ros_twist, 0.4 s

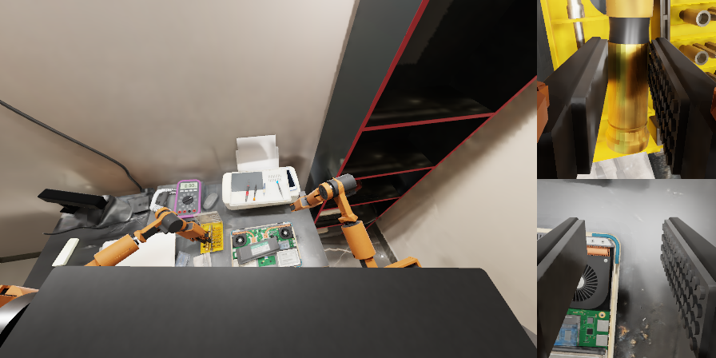R 471 -141 203, 34 9 -94, 25 -97 0, 34. L 378 311 30, 5 -23 -97, 9 -97 23, 18. Base. Camera 56 2 956, 61 0 -79, 0 -100 1

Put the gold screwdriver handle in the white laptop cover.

right_twist: {linear: {x: 0.000, y: -0.001, z: 0.000}, angular: {x: 0.00, y: 0.00, z: 0.00}}
right_gripper: {position: 0.037}
left_twist: {linear: {x: -0.021, y: 0.006, z: 0.070}, angular: {x: -0.01, y: -0.02, z: -0.01}}
left_gripper: {position: 0.000}
cmd_vel: {linear: {x: 0.000, y: 0.000}, angular: {z: -0.002}}
